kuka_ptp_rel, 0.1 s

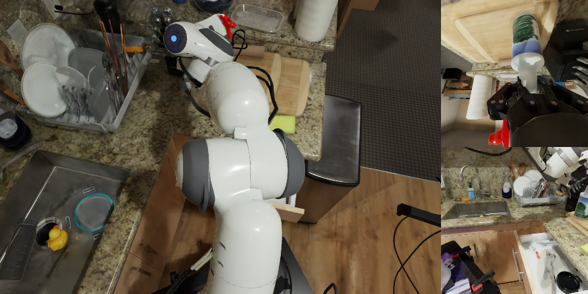R joints -32 37 19 -81 -68 150 73, 818 -301 389, 56 -53 -64, 70 71 2, 41. Camera 48 -5 1073, 47 -18 -87, -38 -92 -1

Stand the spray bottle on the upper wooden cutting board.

PTP_REL {A1 0.07, A2 0.14, A3 -0.17, A4 -0.08, A5 -0.37, A6 0.31, A7 0.42}
GRIP(1.6)
